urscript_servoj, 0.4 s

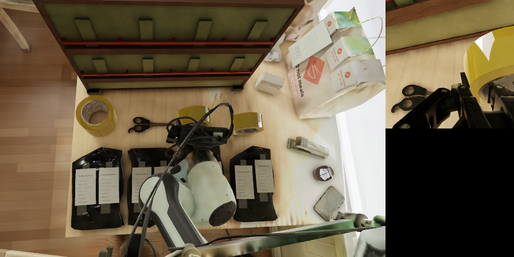R joints 22 79 49 -106 -23 190 140, 717 -148 81, 74 32 -60, 19 -95 -26, 23. Camera 469 -108 899, 28 -9 -96, 14 -98 13
servoj([0.3889, 1.3852, 0.8594, -1.8567, -0.4040, 3.3111, 2.4461])
rq_move(189)

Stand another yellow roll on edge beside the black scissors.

servoj([0.3834, 1.4858, 0.8930, -1.7760, -0.4356, 3.3230, 2.4055])
rq_move(235)
